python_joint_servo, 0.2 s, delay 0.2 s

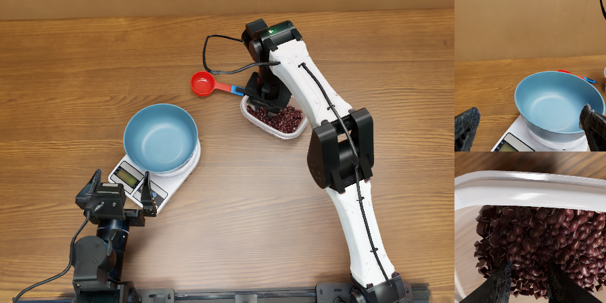R joints 22 148 137 -86 -4 48, 438 -65 55, -11 3 -99, -43 -90 2, 28. L joints 0 2 0 -5 4 2, 244 237 174, 99 -7 -13, -7 -100 -2, 90. Camera 31 28 897, 34 0 -94, -3 -100 -1
right.servo_j([0.388, 2.580, 2.395, -1.509, -0.076, 0.843])
right.gripper.move(0.028)
left.servo_j([0.002, 0.027, -0.001, -0.095, 0.075, 0.031])
left.gripper.move(0.090)

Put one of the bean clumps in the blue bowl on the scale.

right.servo_j([0.396, 2.538, 2.296, -1.434, -0.078, 0.841])
